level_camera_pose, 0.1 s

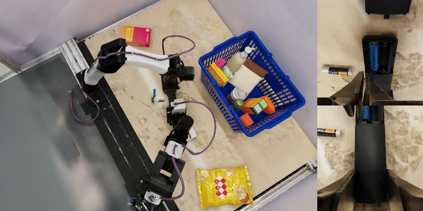R 71 1165 270, -12 48 87, 99 0 14, 38. L 43 1149 351, -6 100 0, 99 6 10, 4. Camera 1184, -1 97 24, 100 1 0
R518791317488548587599500514038 L511787338494600500599506510004

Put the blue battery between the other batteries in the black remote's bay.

R518792317489549587599500513000 L503781340497599513600502506004
